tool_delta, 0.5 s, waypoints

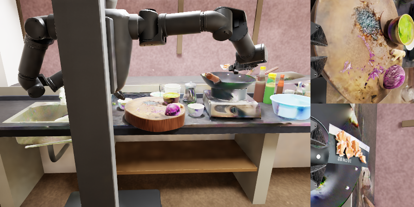R 503 220 1331, -1 39 92, 100 -3 3, 34. L -196 373 1221, 70 71 3, 4 0 -100, 17. Camera 518, 0 32 95, 100 0 0

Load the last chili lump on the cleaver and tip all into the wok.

R495526503499501499466 L500500500500500500502
